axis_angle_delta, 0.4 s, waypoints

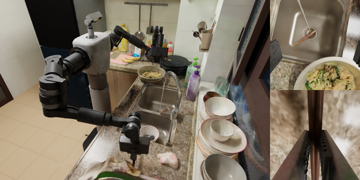R 568 -593 66, 0 0 -100, -98 -22 0, 11. L 491 200 238, 8 -46 -88, -98 -18 0, 80. Camera 746 -1068 842, -28 78 -56, 94 34 0

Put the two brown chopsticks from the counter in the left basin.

right position: -3.0 15.6 1.2; rotation: 0.17 0.02 -0.99 11.5; gripper: 0.0
left position: 0.0 0.0 0.0; rotation: -0.10 0.94 0.32 0.1
